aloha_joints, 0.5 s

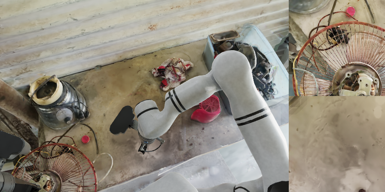R joints 98 78 -164 -94 -78 -62 232, 267 -51 41, 0 0 -100, 56 -83 0, 28. L joints -49 -38 103 98 70 105 -176, 268 304 208, 1 -1 -100, -71 -71 0, 8. Camera 106 39 864, 39 -19 -90, -44 -90 0
[-0.848, -0.656, 1.804, 1.716, 1.222, 1.839, -3.079, 0.12, 1.705, 1.367, -2.861, -1.647, -1.356, -1.074, 4.057, 0.46]

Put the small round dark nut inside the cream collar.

[-0.848, -0.656, 1.804, 1.716, 1.222, 1.839, -3.079, 0.00, 1.601, 1.455, -2.816, -1.611, -1.483, -1.106, 4.084, 0.44]
